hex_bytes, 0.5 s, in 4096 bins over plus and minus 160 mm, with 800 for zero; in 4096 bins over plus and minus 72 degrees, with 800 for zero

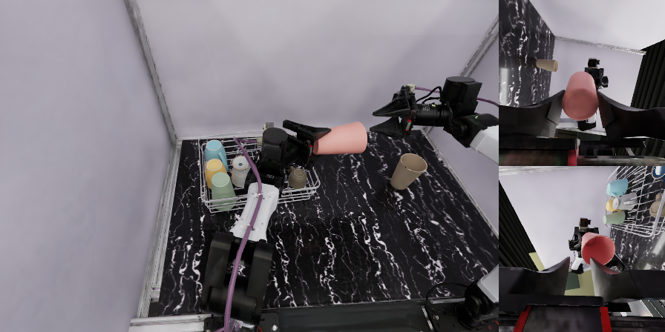R 337 462 543, -96 14 25, 12 99 -10, 45. L 197 512 517, 69 10 71, -1 -99 16, 68. Camera 836, 0 77 64, 100 0 0

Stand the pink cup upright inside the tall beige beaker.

8077EC7EF8058047F979F7FA7FB801800803805B05
